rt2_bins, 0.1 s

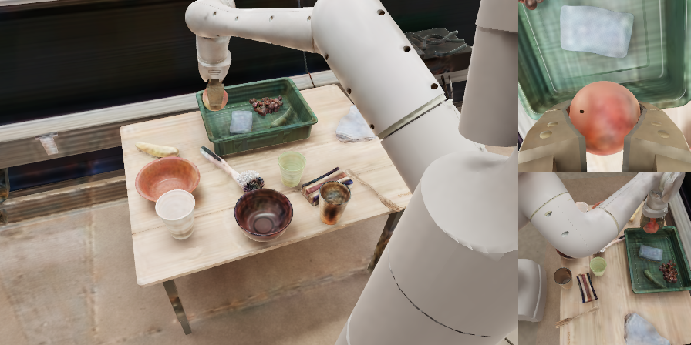R 770 101 140, 13 4 -99, -97 23 -12, 86. Camera -108 255 754, 65 -22 -72, -31 -95 0

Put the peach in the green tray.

0 143 123 120 128 125 115 153
